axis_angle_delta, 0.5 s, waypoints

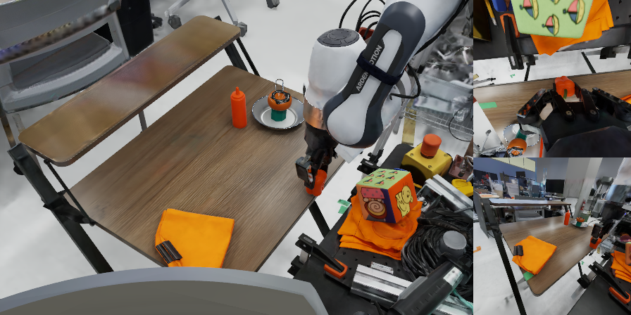R 420 -14 45, 1 -1 -100, 3 100 -1, 46. Camera 57 712 865, 45 -56 -69, -78 -63 0

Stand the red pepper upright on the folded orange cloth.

position: 1.0 3.0 3.8; rotation: -0.04 0.72 0.70 1.1; gripper: 0.5
